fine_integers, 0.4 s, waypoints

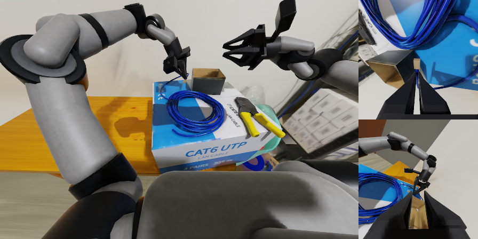R 440 -84 418, 9 99 -5, 78 -4 62, 27. L 507 41 310, 4 -42 -91, 22 89 -40, 5. Base. Camera 63 63 486, 71 1 -71, 1 -100 0
44031,-8421,41791,-9305,-17122,-17079,2729,50652,4062,31045,3236,29716,-6494,514,0,0,0

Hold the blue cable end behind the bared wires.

44031,-8418,41799,-9304,-17127,-17102,2762,50782,4022,28594,4061,29374,-5135,80,0,0,7
